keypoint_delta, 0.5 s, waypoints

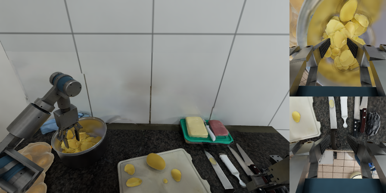R 388 501 253, 0 97 26, 100 -1 2, 52. L -369 553 494, -14 99 5, 55 3 84, 50. Base. Camera 641, 0 50 87, 100 0 0

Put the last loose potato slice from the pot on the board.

R500500500495500500504500500 L498511502504500504499500496 B500500500
